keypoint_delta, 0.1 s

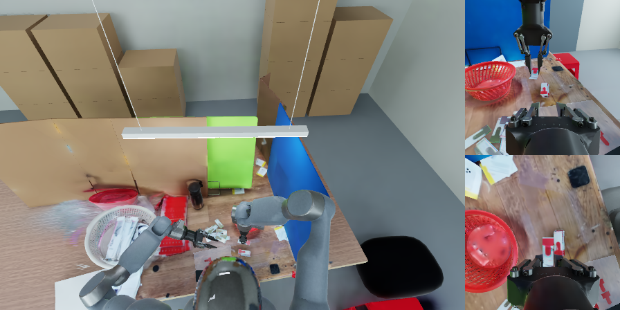R 57 1210 504, 0 100 0, -19 0 -98, 21. L -87 1205 487, 87 47 -11, -12 0 -99, 33. Camera 1296, 0 73 68, 100 0 0

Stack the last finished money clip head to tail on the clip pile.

R495513481495500477504499518 L500500500500500495501500504
